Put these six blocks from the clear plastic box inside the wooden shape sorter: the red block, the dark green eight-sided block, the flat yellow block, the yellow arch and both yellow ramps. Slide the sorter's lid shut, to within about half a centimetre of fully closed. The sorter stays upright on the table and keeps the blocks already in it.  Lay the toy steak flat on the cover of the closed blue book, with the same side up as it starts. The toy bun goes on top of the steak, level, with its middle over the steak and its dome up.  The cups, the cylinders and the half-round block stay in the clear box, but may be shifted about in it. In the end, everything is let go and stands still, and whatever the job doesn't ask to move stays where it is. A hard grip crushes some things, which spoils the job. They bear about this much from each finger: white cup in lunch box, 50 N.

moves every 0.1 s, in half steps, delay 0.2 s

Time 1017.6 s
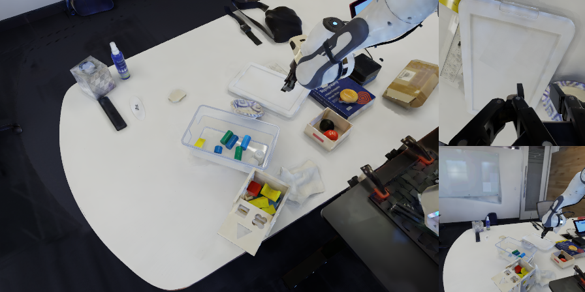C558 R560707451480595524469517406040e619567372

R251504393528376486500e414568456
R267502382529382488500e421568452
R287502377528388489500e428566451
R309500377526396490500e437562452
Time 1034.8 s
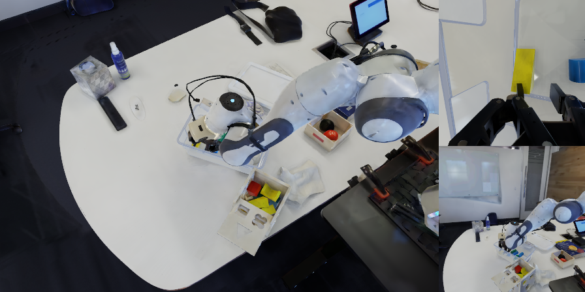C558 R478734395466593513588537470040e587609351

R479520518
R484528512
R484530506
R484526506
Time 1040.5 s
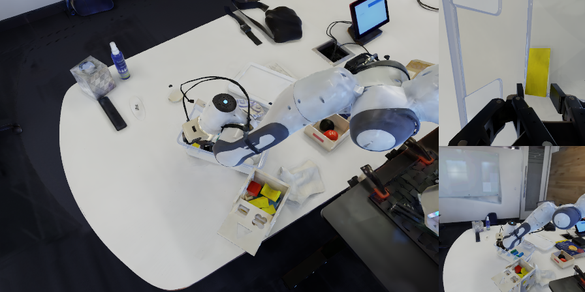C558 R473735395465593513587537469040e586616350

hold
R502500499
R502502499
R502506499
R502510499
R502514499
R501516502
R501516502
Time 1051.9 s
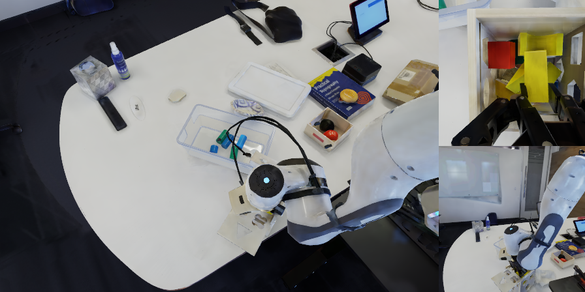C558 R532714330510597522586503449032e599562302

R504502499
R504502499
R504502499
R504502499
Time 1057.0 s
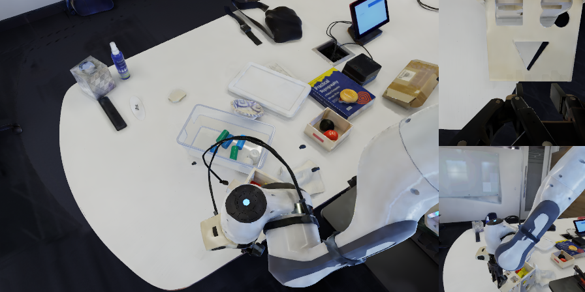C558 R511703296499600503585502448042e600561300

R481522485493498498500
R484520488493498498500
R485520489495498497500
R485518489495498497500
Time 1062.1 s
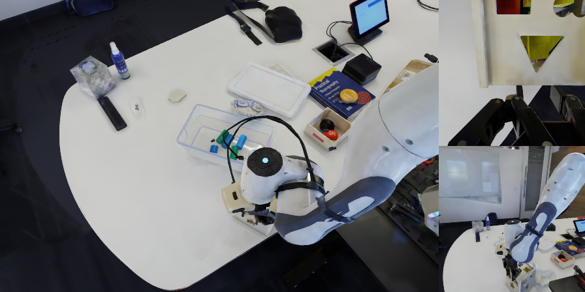C558 R523711318500600500586500449042e599560311

hold
R496500495
R492498488
R490478485500500500540
R487456482500500500540
R490430482500500500540
R494412484502500499534
R501402489503500497524
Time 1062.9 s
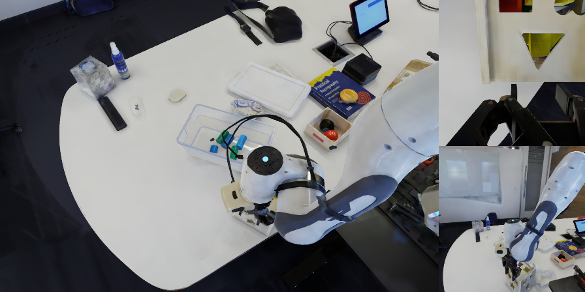C558 R523710318499600500586500449055e600559311

R505400493503500497515
R509416495505502496506
R510432496505502496500
R510458496505502496500
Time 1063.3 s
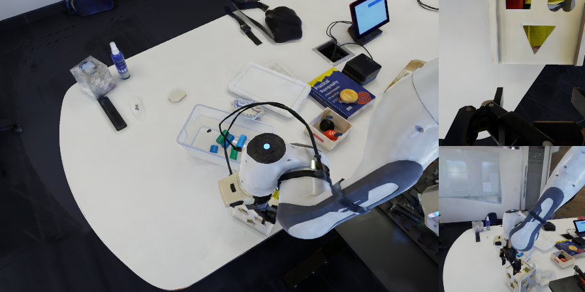C558 R521697317498600498586501449088e606552311

R507480496505502496500
R506492498505502496500
R503498497506502495500
R502498499506502495500
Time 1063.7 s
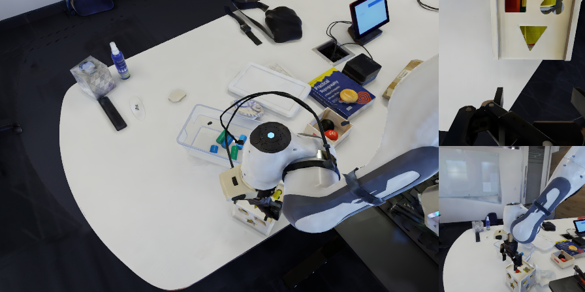C558 R521689316498600497586500449088e611548312

R499498498506502498500
R495496497
R495496497
R494498500
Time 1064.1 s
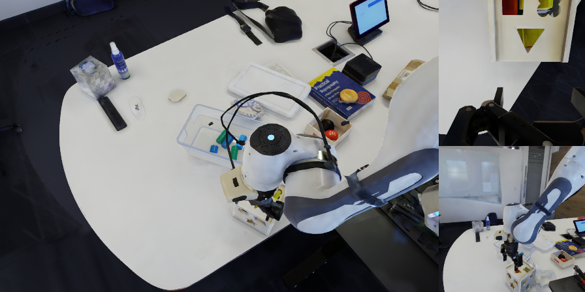C558 R522689316500600499586500449088e611547312

R496498501
R494498502
R496500501
hold
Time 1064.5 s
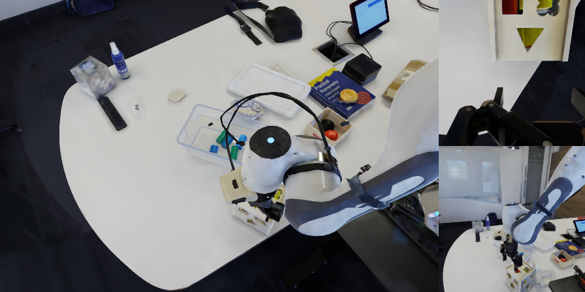C558 R522689316500600500586500448088e611547311

hold
hold
hold
hold
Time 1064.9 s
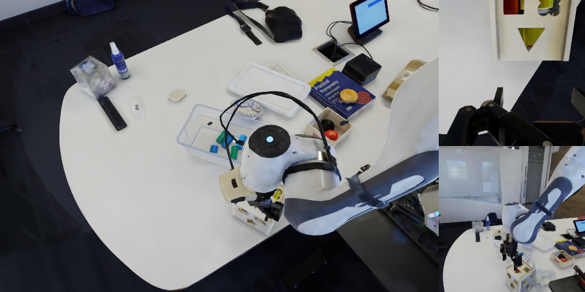C558 R522688316500600500586500448088e611547311

hold
hold
hold
hold
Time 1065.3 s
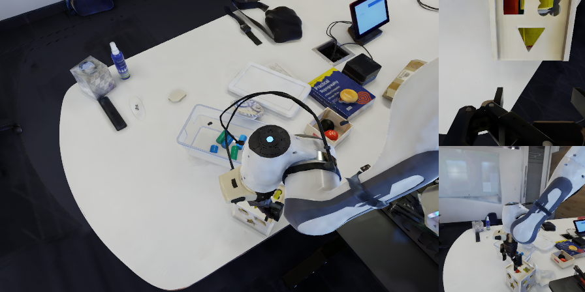C558 R522688316500600500586500448088e611547311

hold
hold
hold
hold
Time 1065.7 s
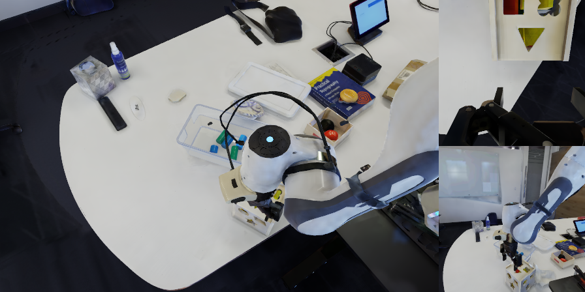C558 R522689316500600500586500448088e611547311

hold
hold
hold
hold
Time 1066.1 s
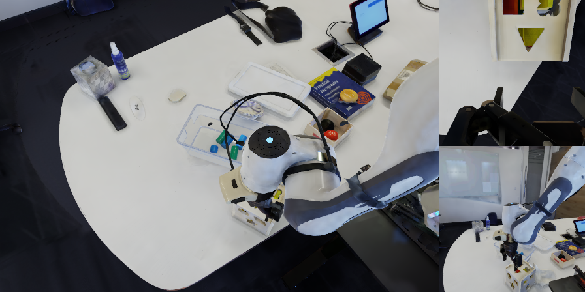C558 R522689316500600500586500448088e611548311

done
